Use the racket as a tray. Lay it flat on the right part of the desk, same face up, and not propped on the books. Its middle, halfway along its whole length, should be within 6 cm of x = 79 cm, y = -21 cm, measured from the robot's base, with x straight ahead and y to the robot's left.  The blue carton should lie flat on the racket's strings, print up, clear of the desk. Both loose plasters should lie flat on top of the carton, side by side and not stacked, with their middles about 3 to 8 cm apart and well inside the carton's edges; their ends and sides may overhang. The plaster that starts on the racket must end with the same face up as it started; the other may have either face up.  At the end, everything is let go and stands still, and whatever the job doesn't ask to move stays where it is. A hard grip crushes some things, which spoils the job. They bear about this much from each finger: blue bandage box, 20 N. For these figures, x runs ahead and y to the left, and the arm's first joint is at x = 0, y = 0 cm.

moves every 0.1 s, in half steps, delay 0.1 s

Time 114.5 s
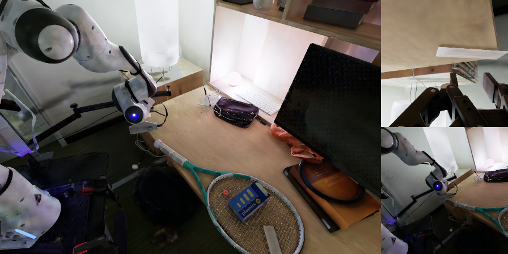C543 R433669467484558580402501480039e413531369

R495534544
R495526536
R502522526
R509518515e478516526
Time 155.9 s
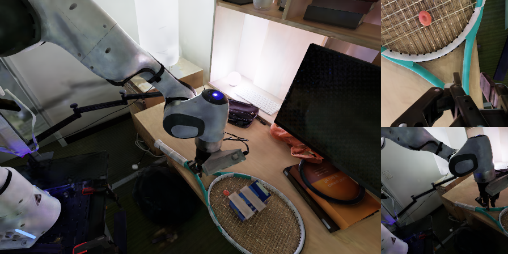C543 R513657354497600499410497456032e420521347

R498538506502504494500
R504534506502504494500
R508532507503504492500
R510532505505504492500
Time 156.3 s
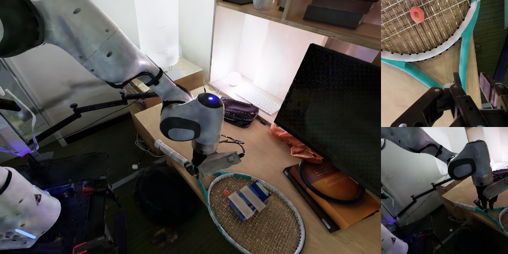C543 R511660354497600498410497457032e421522348

R512532503504504494500
R512532503504504494500
R514532501504502494500
R514528503504502494500
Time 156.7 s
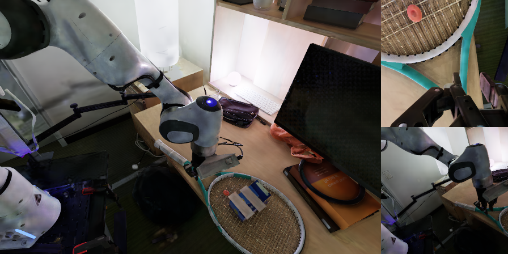C543 R511663354498600498410497458032e422523349

R514522503504502494500
R516518503504502494500
R516514503504500494500
R518512503504500494500
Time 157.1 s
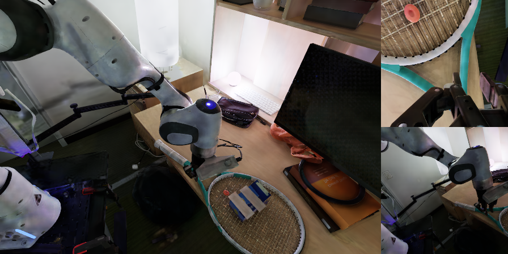C543 R511665354497600498409497458032e423524349

R518512503504500494500
R518512503504500494500
R514510501504500494500
R510508501
R506504500
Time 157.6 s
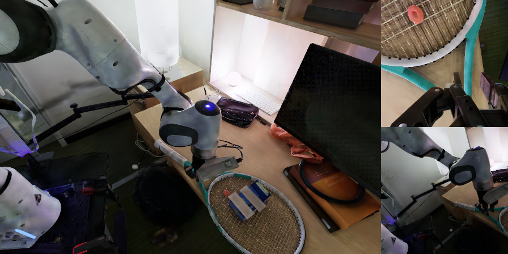C543 R512666355500600500409500459032e423524349

hold
hold
hold
hold
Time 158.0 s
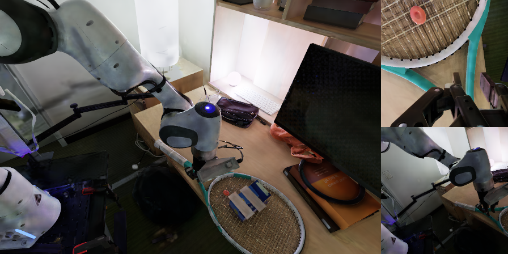C543 R513666355501600500409501458032e424525349

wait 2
R492500503500498502500
R483500507500494502500
R487516507
R490530505
R492542499
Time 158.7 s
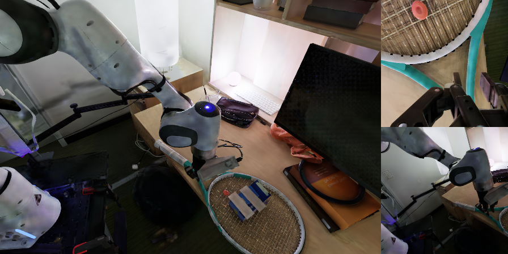C543 R512667356500600500410500456032e424525349

R496550496
R500544496
R502536496
R502524498
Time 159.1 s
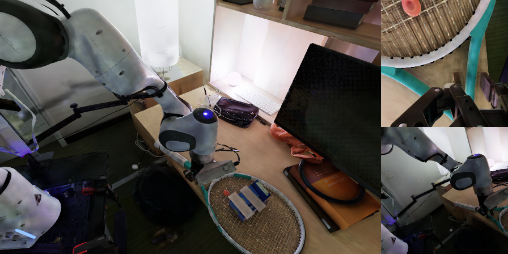C543 R511674356499600500410500456032e426528351

R500514498
R500508498
hold
hold
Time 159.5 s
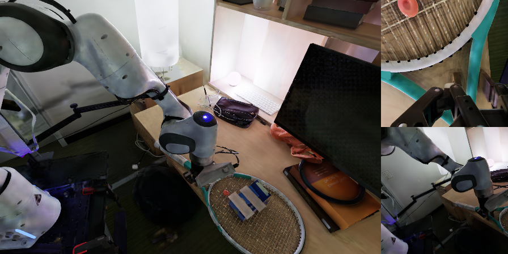C543 R511676356500600500410500456032e427529351

hold
R500500500500500498468
R500500500500500498468
R500502500500500500471
R498502498500500500481
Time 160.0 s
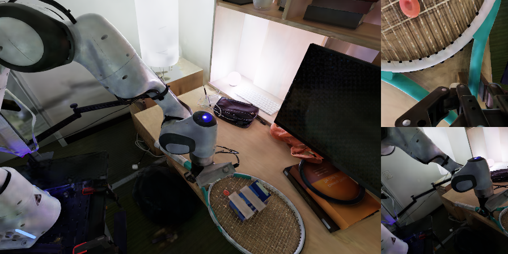C543 R511676356500600500410500456011e427529351

R498502498500500500488
R498502498500500500489
R498502498500500500488
R498502498
R498500498
R498502498
R498502498
R496490498
R496478498
R500458494
R505436490
R530432476498506500490
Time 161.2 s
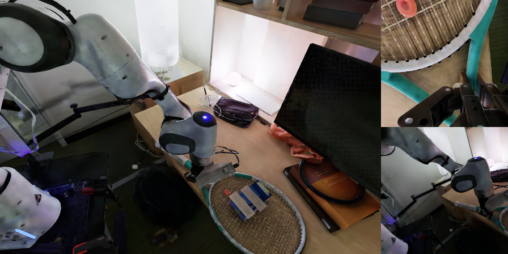C543 R512675355501600500410501456011e427529350

R553430464498512502490
R565438459498516502490e510494475
R580454456498520502490e524510474
R586466454498524504490
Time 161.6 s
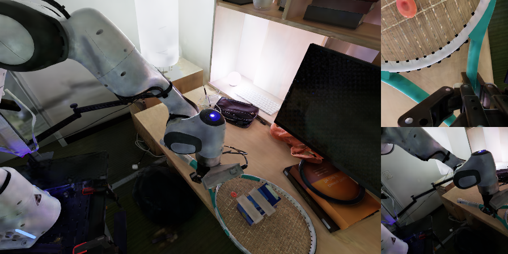C543 R519668350502600501408502461011e428529348

R588478456498526504490
R591486459496528504490
R595490461496530504490
R595492465496530504490
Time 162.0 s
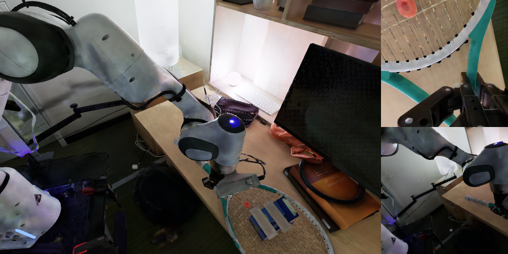C543 R530667342501600502404502472011e434533344

R599490463496530504490
R601488461496530502490
R599486463496528502490
R595486465496526502490
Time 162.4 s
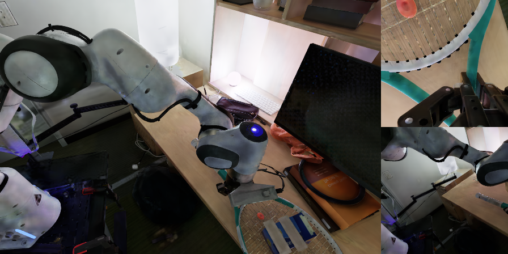C543 R543668335501600502401501484011e440541341

R591486467496526502490
R584492472496522502490
R574496477496518504490
R557496488496514504490
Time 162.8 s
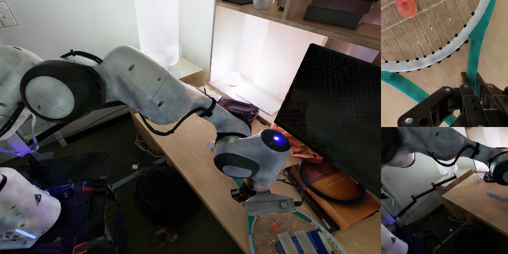C543 R553668329501600502400501494011e446550338

R544502495494510502490
R534506501494508502490
R526506504496506502490
R520506505496506504490
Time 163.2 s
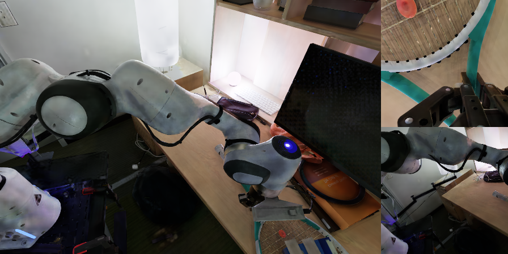C543 R558672327501600501400501496011e449557336

R516502505496506504490
R512500507496506504490
R507498509498504504490
R505498510498504504490
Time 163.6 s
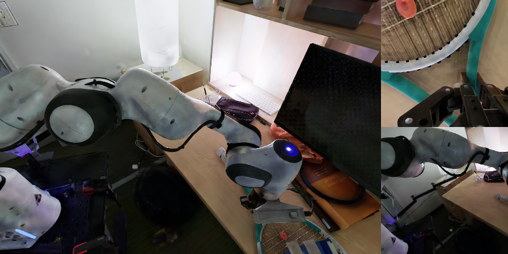C543 R560675327501600501400501496011e450560335

R503498510498504504490
R503494512498504502490
R501492512498506504490
R501490512498506504490
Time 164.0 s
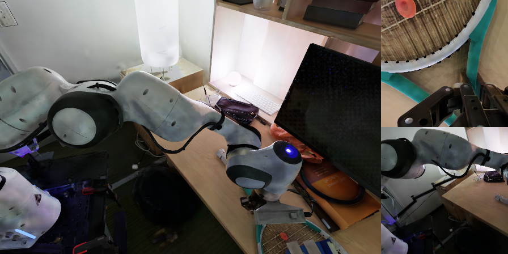C543 R560675327501600501400501496011e450561335

R501490512498504504490
R501490512498504504490
R499490510498504504490
R499492510
R500492506
R498494502
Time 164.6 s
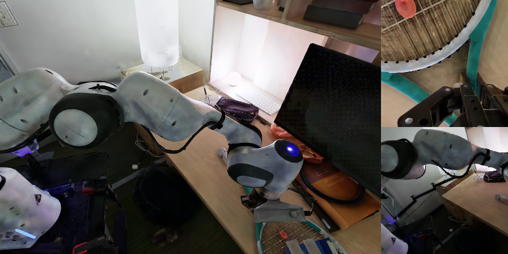C543 R560675328500600501400500498011e450562335

R498496498
R498498494
R498498494
R500498494
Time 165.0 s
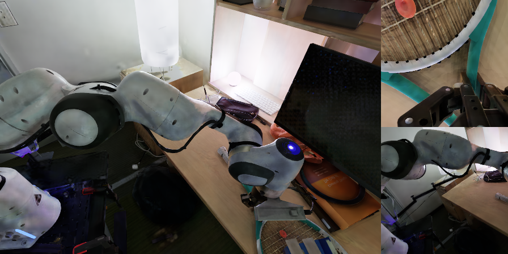C543 R560675329499600501400499498011e450562335

R500498496
R500496496
R500496498
hold
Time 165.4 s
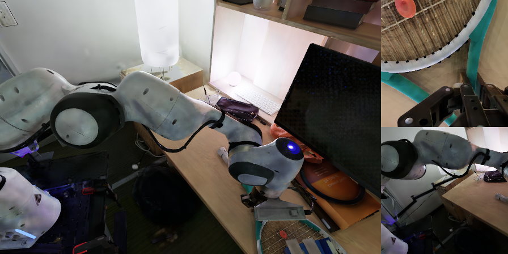C543 R560675328499600500400499498011e450562336

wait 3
R500502500
R500504500
R500504500
R500504500
R500504500500502498520
R500504500500502498520
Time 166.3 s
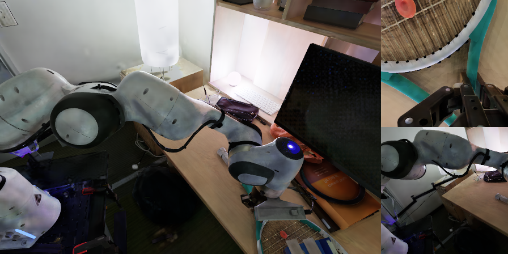C543 R560675328499600499400499498011e450562336

R500504500500500498520
R496504500500500500511
R494486502
R494466502
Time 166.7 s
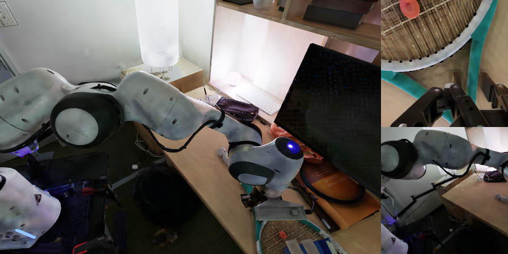C543 R561674328500600499400500498032e450562336

R498426494490502493540
R499390488483502489540
R501382480471504482540
R502390476467504480540
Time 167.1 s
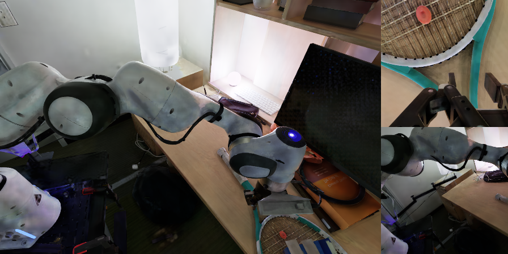C543 R564662326507599491400506498052e447556339

R503408466464502477535
R505424458460502475526
R510432451460500477517
R512434449462500477509e471472538
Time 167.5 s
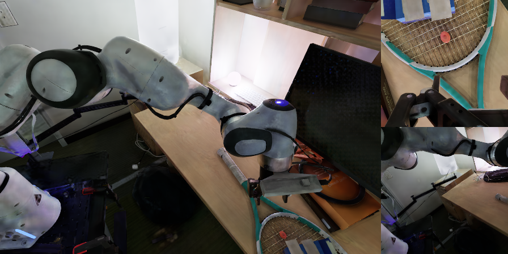C543 R567647320520594471402519496087e442548346

R509446459471498484500e478480524
R506458468479498488500
R499476482488500493500
R497488492
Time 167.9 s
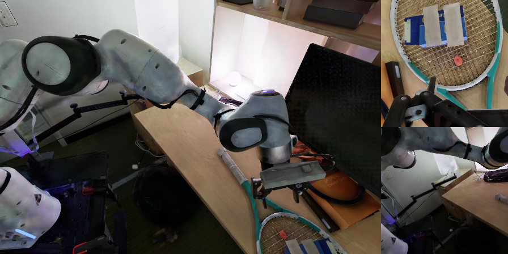C543 R570639314527587458404526492088e439547350

R494498500
R494500502
R496500502
R496500502
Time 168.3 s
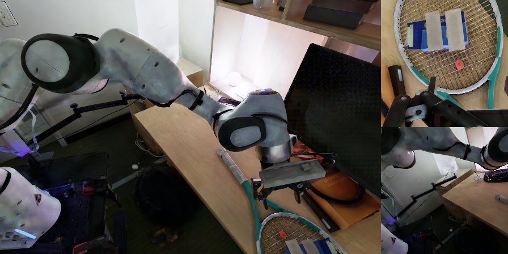C543 R569639314528586457404527492088e439546351

hold
hold
hold
hold
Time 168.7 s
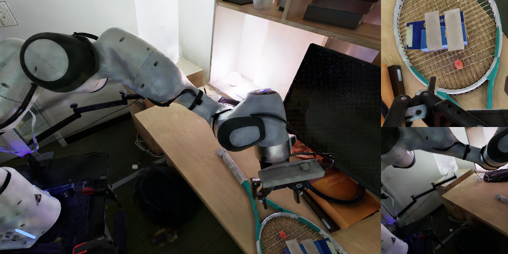C543 R569639314528586457404527492088e439546351

hold
hold
hold
hold
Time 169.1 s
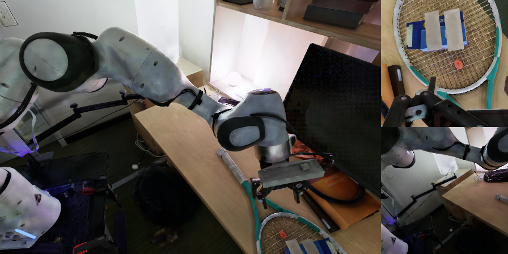C543 R569639314528586457404527492088e439546351

hold
hold
hold
hold
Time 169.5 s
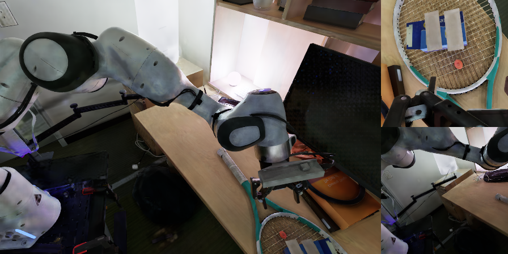C543 R569639314528586457404527492088e439546351

hold
hold
hold
hold
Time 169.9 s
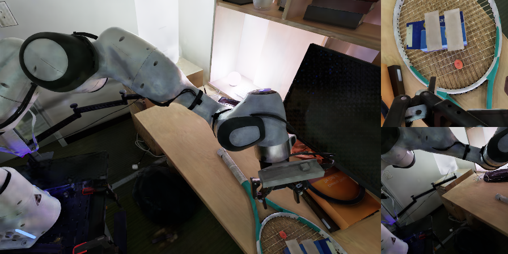C543 R569639314528586457404527492088e439546351

done
